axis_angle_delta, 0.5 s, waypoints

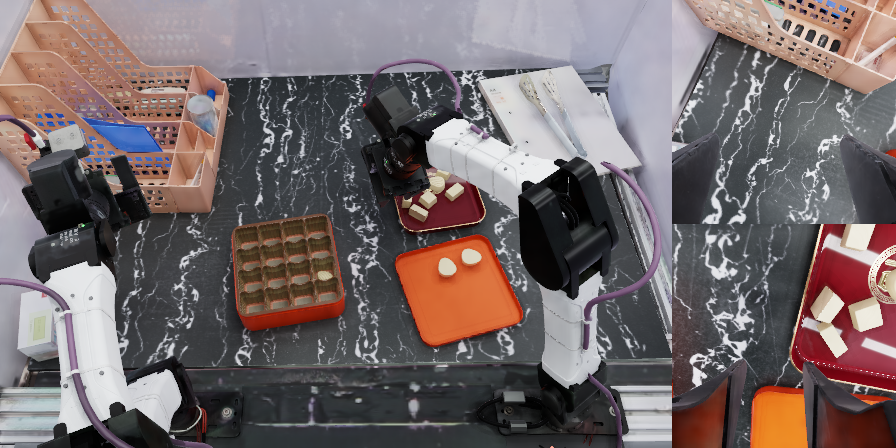R 369 -56 89, 39 15 -91, 32 -95 -2, 43. L 265 412 213, 77 33 -54, 40 -92 0, 91. Camera -222 25 929, 53 2 -85, 0 -100 -3

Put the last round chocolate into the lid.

right position: 8.7 -9.8 -1.9; rotation: 0.06 -0.07 -1.00 24.7; gripper: 4.4
left position: 0.0 0.0 0.0; gripper: 9.2
